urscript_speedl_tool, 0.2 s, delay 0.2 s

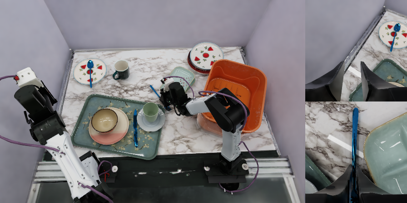R 44 927 548, -53 53 66, 83 14 55, 7. L -434 620 386, -56 27 78, 82 2 57, 28. Camera 948, -1 87 49, 100 1 0

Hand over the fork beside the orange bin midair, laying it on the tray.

speedl(in_tool([0.116, -0.044, -0.073, 0.12, -0.03, -0.19]), a=5) # right
rq_move(255) # right
speedl(in_tool([-0.052, 0.131, 0.011, -0.76, -0.19, 0.82]), a=5) # left
rq_move(145) # left
